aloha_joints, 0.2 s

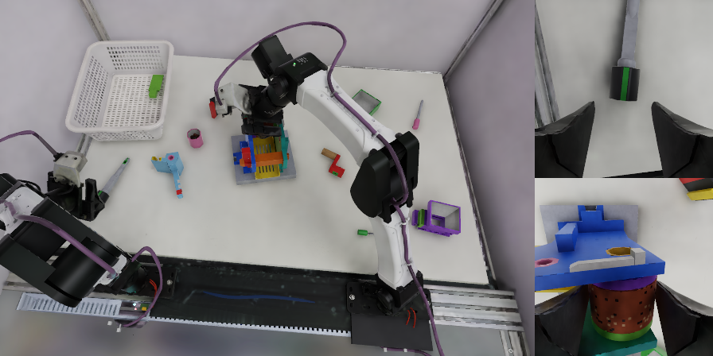R joints 39 125 123 -62 -18 -63, 384 33 159, 13 51 -85, 94 20 26, 68. L joints 61 69 34 -38 39 63, 177 453 52, 67 -10 -73, -14 -99 0, 59. Camera -122 -14 829, 46 2 -89, 7 -100 1
[1.059, 1.209, 0.588, -0.658, 0.673, 1.107, 0.69, 0.680, 2.180, 2.144, -1.082, -0.318, -1.106, 0.79]

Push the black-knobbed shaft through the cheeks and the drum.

[1.131, 1.228, 0.505, -0.534, 0.866, 1.152, 0.68, 0.680, 2.180, 2.144, -1.082, -0.318, -1.106, 0.31]
